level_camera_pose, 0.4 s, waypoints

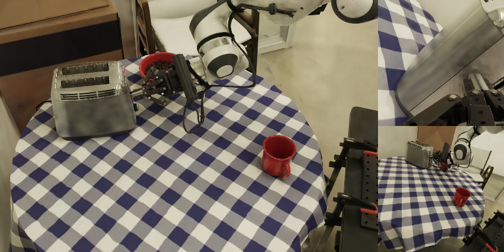R -158 813 910, -94 26 -20, -33 -68 66, 0. Camera 933, 0 72 69, 100 0 0
R461703478406526480467432566000

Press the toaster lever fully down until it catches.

R462705478406527480467433566000
